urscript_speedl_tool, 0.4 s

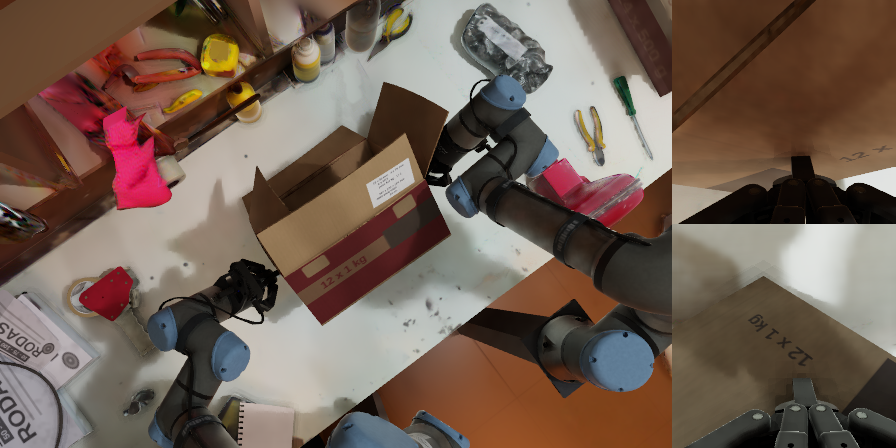R 175 1195 242, -47 80 -38, 57 -6 -82, 0. L -132 1199 29, 61 71 36, 57 -7 -82, 0. Camera 1373, 0 99 12, 100 0 0

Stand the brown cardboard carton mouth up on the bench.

speedl(in_tool([0.013, 0.029, 0.037, 0.56, 0.01, -0.42]), a=5) # right
rq_move(254) # right
speedl(in_tool([-0.036, 0.026, 0.021, 0.49, 0.00, 0.49]), a=5) # left
rq_move(255) # left
